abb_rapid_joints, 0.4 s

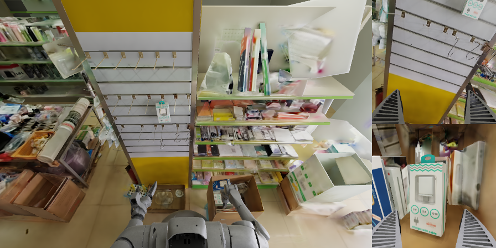R joints -71 -36 -23 -84 129 12 -63, 402 -320 821, 13 1 -99, -99 -5 -13, 118. L joints 141 -16 -10 -167 -16 32 -12, 348 265 1242, 92 0 -39, 13 -95 29, 119. Camera -116 6 2311, 70 0 -72, 0 -100 0
T_ROB_R: MoveAbsJ [-71.0,-35.7,-22.7,-83.6,128.6,12.4,-63.2], vmax, fine, tool0;
T_ROB_R: g_MoveTo 117.8;
T_ROB_L: MoveAbsJ [141.1,-16.2,-10.3,-166.7,-16.4,31.8,-11.5], vmax, fine, tool0;
T_ROB_L: g_MoveTo 118.7;

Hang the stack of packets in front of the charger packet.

T_ROB_R: MoveAbsJ [-69.0,-36.1,-24.5,-82.2,129.8,13.0,-63.4], vmax, fine, tool0;
T_ROB_R: g_MoveTo 120.0;
T_ROB_L: g_MoveTo 118.5;
